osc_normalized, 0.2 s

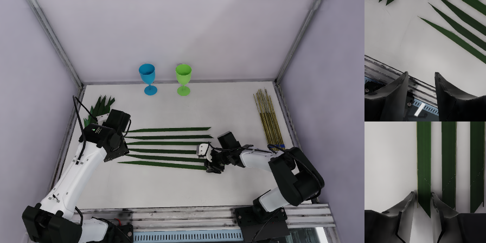R 228 -138 19, 15 67 -73, 97 -24 -1, 21. L 255 229 215, 40 22 -89, 32 -94 -9, 36. Camera -132 26 985, 54 -7 -84, -14 -99 -1

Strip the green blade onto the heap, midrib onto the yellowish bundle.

[0.035, 0.003, 0.114, 0.101, -0.079, -0.032, 0.63, -0.001, -0.045, -0.018, -0.004, -0.012, 0.083, -0.25]
